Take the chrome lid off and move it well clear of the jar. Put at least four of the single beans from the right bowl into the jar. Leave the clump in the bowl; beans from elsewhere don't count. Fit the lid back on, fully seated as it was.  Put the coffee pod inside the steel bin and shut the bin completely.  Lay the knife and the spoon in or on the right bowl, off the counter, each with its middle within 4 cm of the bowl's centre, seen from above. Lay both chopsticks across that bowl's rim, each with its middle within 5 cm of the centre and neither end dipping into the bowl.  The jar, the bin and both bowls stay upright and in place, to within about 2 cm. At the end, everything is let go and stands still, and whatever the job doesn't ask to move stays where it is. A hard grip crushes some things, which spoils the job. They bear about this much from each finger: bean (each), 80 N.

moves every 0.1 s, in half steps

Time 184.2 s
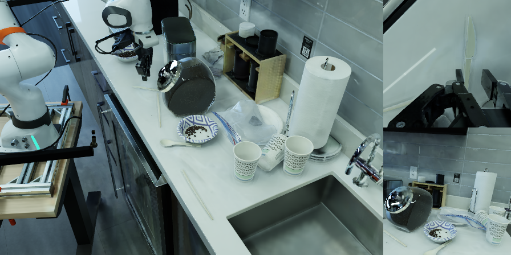C541 R456717577501600499526501597031e347601568

R520546502
R517536507504496501500
R515534511504494501500
R512532511503494502500
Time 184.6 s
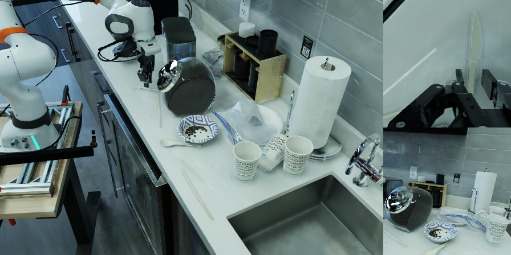C541 R457723576501600499527501596031e351603570

R510524510503494502500
R513518509503494502500
R511514508
R511514508
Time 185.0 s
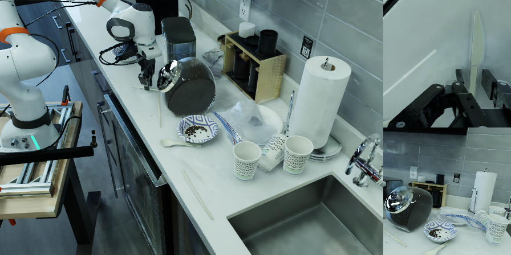C541 R457727577500600499526501596031e353604571

R511512508
R510512507
R510510507
R511508505
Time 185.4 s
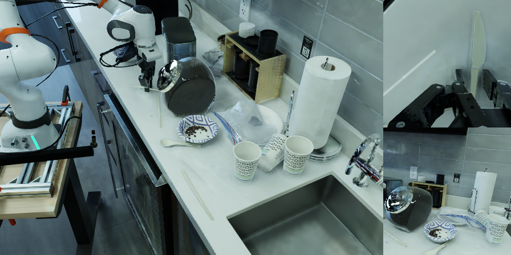C541 R457729577499600499526501597031e354604572

R511506505
R511504505
R511504505
R509504504
R509504504
R508504503
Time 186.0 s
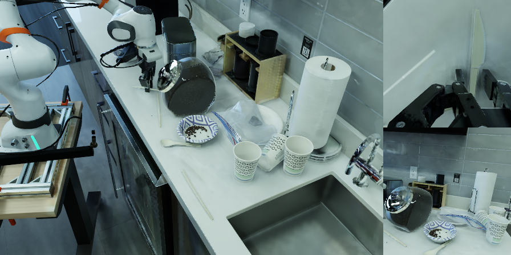C541 R458729577500600500526500597031e355604572

R508504503
R506504502
R506504502
R504504501
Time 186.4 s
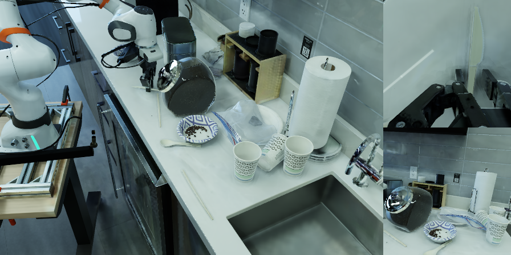C541 R458729578500600500525500597031e356604572

hold
hold
R498504499
R498504499
R498502499498500499492
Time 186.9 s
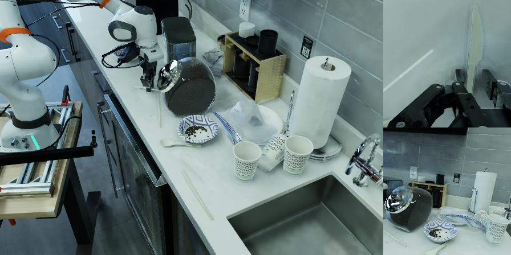C541 R459729578500600500524500597031e356604572

R498502499498500499492
R497502498498500499472
R497502498497500500478
R497502498497500500481
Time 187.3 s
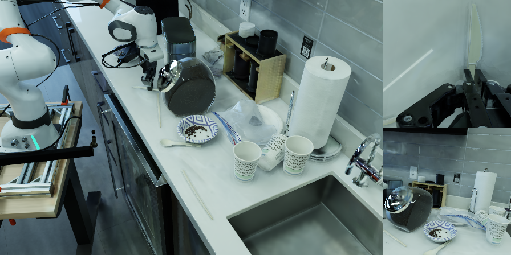C541 R459729578500600501524499597010e356604572

R497502498497500500490
R497502498497500500490
R497502498497500500490
R497502498
R497502498
R497502498
R497502498
R495456496
R495410496
R485390462500508497490
R476386431502516494490
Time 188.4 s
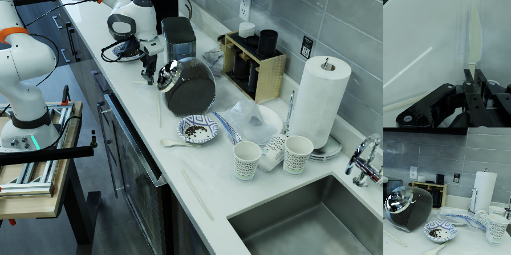C541 R460722577501600501523499597010e352603571

R462424403503524492490
R451460388500526493490
R448486385499526494490
R461494415499520494490
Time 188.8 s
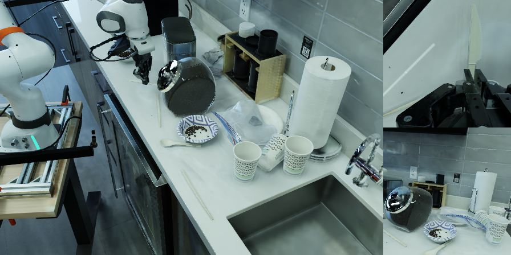C541 R456713563506600503534495594010e343600565

R466494418499522492490
R470492416500522490490
R468490405501524488490
R472492423501520491490
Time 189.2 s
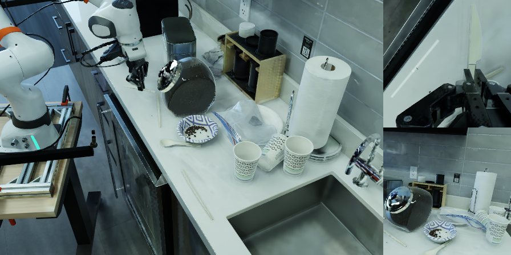C541 R453712552510599502543494590010e338600564

R480492419503520490490
R486492413503520490490
R492492403504522488490
R489494423504516491490
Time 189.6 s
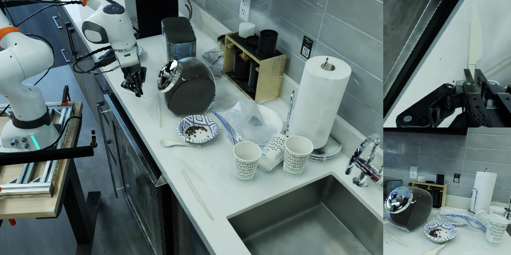C541 R453711540516599502551490585010e336601564

R502494425503518492490
R518496424503520492490
R532494415503522492490
R525498432504518495490
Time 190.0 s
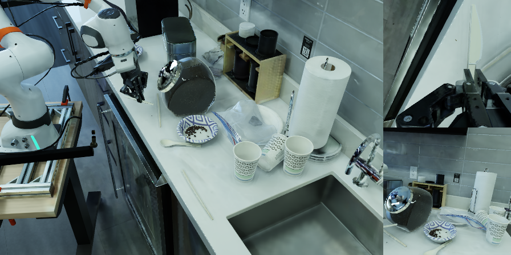C541 R456710529521598500559488580010e339600564

R536500437507516498490
R550502445507516500490
R566500444507516500490
R554502460509512501490
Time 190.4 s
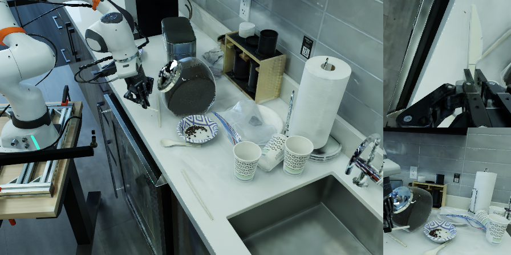C541 R462709520523597498565486575010e348598565

R561504463508510503490
R569504463508510503490
R580502462505512504490
R564502470505510504490
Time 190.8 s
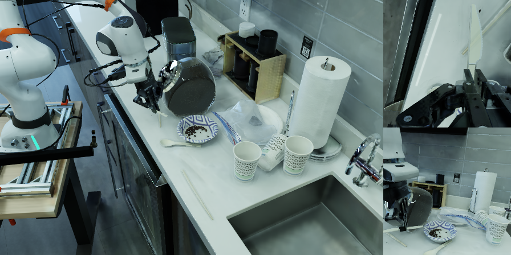C541 R472710514523597499569484571010e361595562

R570500472505512504490
R574498473505512504490
R587498469505514504490
R569496476504512501490
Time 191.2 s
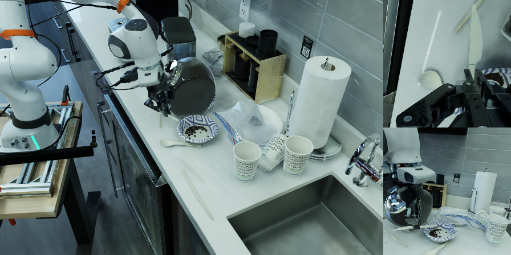C541 R482710509523597498572485568010e373594558

R573492474504514501490
R577490472504514501490
R588490468504516501490
R569490473504514501490
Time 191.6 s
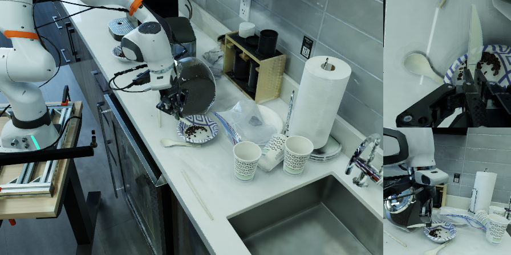C541 R493711505523597498575483564010e384595555

R571488470504514501490
R574486470503514502490
R584486467503516502490
R567486469502512504490
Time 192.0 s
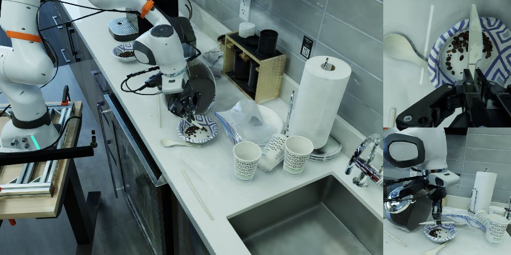C541 R502710502524597499578481560010e392597552

R560500472499512504490
R554510477499512504490
R550516482498512503490
R541512485498510503490
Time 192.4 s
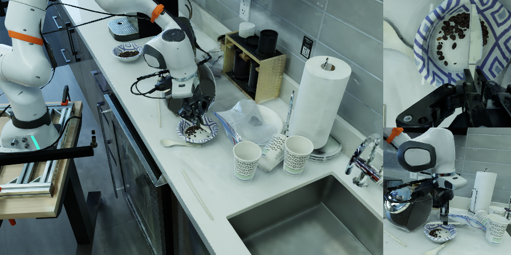C541 R510713499524597499580481557010e399601551

R529512491499508502490
R521512498499506502490
R516510502500506500490
R514506501
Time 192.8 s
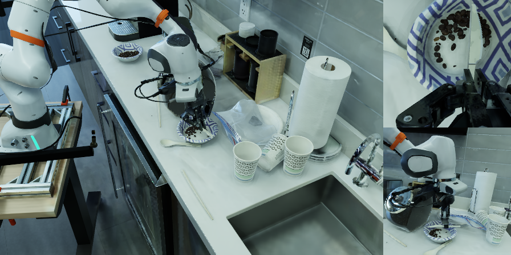C541 R512718499522598498581483556010e404605552

R513504499
R514500498
R515500496
R516496495
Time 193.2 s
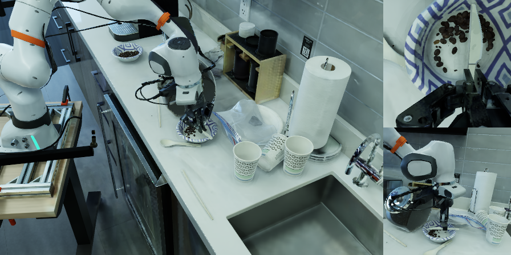C541 R512721500521598498582484556010e405607553

R516492495
R517486493
R516482495
R515482493
R515482493
R515482493
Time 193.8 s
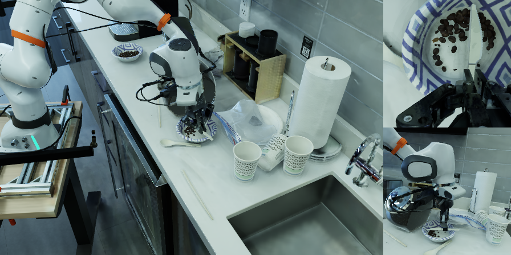C541 R513721500521598498582483555010e405607553

R512484494
R508486496
R502490497
R498492499
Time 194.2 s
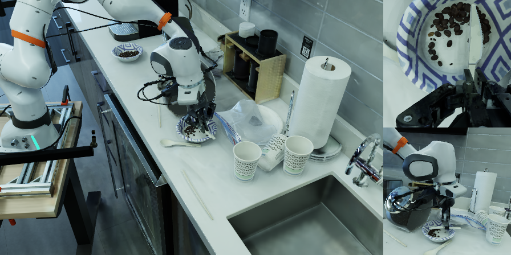C541 R514720499523597497582482555010e406607553

R497496500
R496498502
R496498502
R496498502
R496498502
R495498504
R495500504
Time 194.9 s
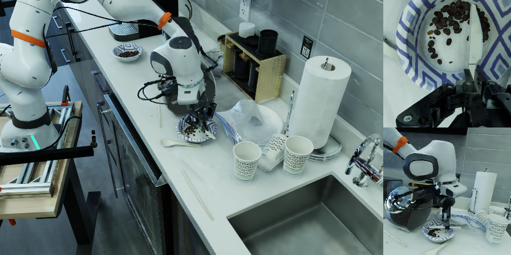C541 R515719499523597497582482554010e406607553

R496500502
R494502501
R494502498
R494502498
R494502498
R496500499
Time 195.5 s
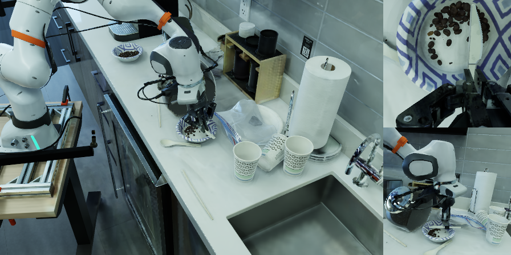C541 R514720499523597497582482554010e405607553

hold
hold
hold
R498500503502500501514
R498500503502500501510
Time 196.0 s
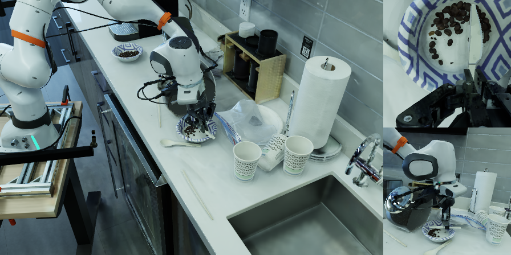C541 R514720499523597497582483554010e405607553

R485462497502500501510
R474422491
R464422491500486503505
R457442498502472507500
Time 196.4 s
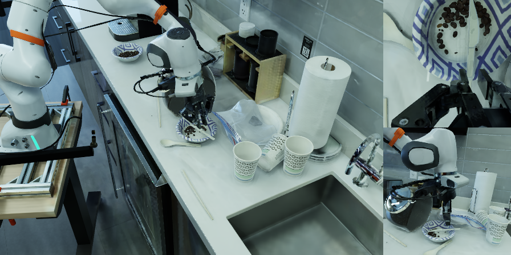C541 R512712497522598495582485556021e401604553

R447476498503460510508
R442496495500452510500
R440504491499448512508
R440506491497446510500
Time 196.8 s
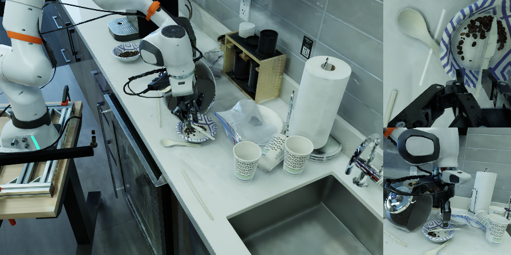C541 R502710495515599499568490572032e396598549

R441504492497446510508
R443502493499446509500
R446502493499446509508
R446502493499446509500
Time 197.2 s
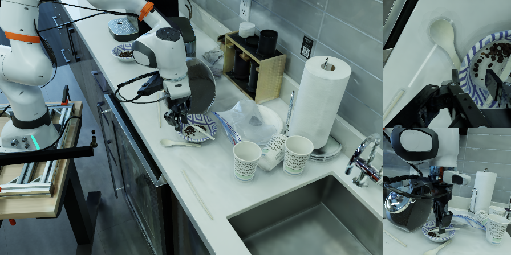C541 R493711494508600500549496587042e393594545

R465500494501460506500
R469498495499462504505
R473496493499464504505
R473496493498466503500
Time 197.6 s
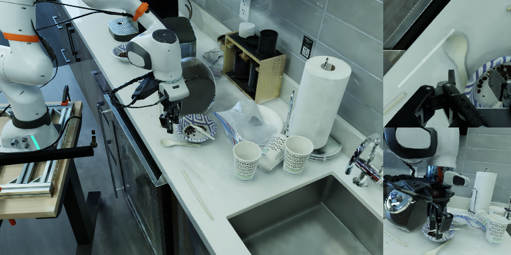C541 R486711493504600501533498594049e390591542

R484496495499474502500
R489496495499478502500
R492496494499478502500
R491494491497478500500
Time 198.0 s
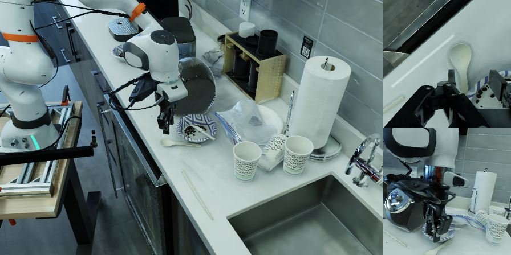C541 R482712492501600501524499597049e389590540

R491494491497478500500
R491494491497480500500
R493494493497480500500
R499492492498484499500
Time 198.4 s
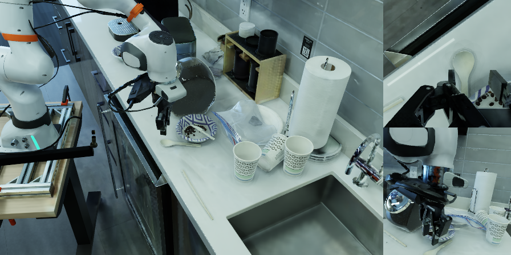C541 R479712492499600501516500599049e388589540

R505492494498488499500
R509492494500492497500
R512490494498494496500
R512490494498494496500
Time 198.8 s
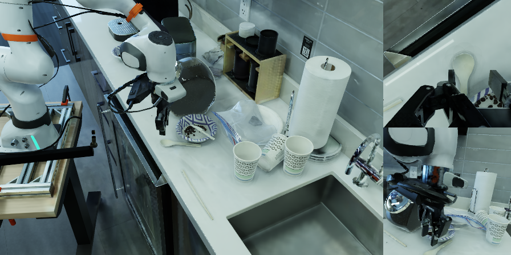C541 R479712492499600501514499599049e387589539

R512490494498494496500
R512492494
R511494495
R511494495
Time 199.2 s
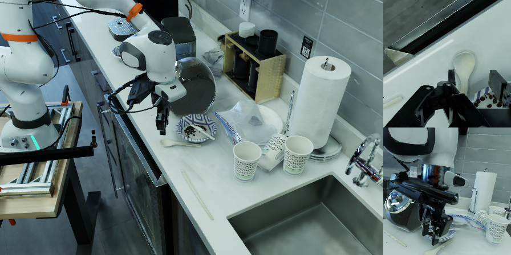C541 R479712492499600501512499599049e387589539

R510496497
R510496497
R507498498
hold
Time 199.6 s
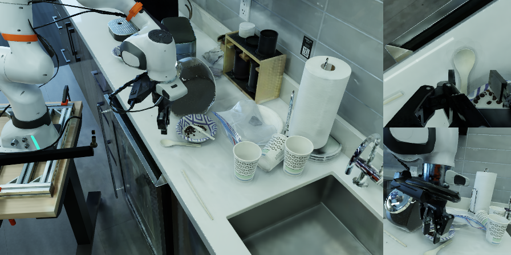C541 R480711491500600500511500599049e387589539

hold
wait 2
R500530500499500502507
R499554502500500500507
R496566502500500500505
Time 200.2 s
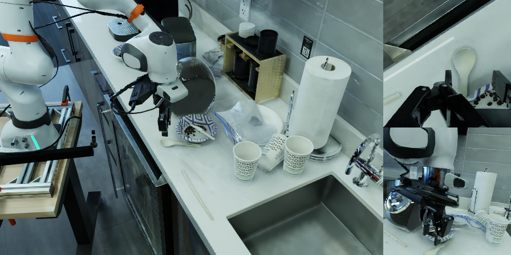C541 R481714492500600500511500599056e389589539

R494568498
R492560497
R494550498
R497542498
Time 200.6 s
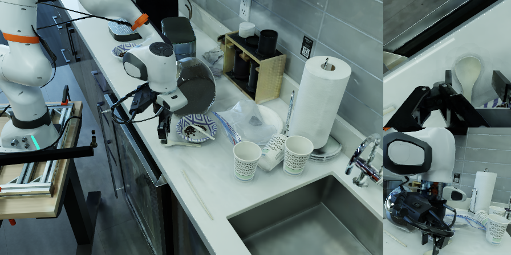C541 R480722492500600500511500599056e393592540

R500534500
R500528500
R500526503
R500522503
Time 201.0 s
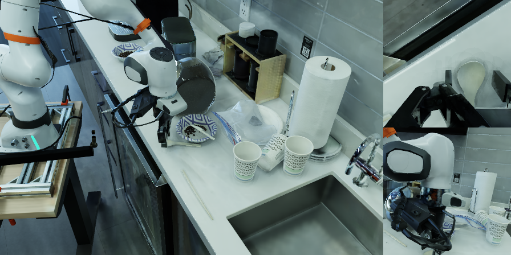C541 R480726491500600499512501599056e396594541

R500520503
R502518501
R503514502
R503510502
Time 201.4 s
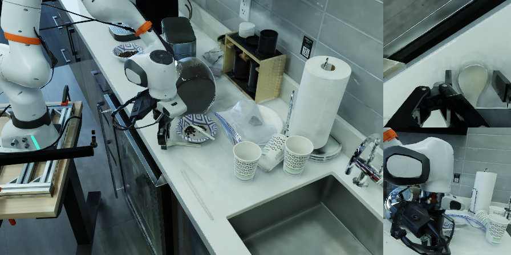C541 R479728491499600499512501599056e397595542

R503506502
R504504505
R504502505
R504502505
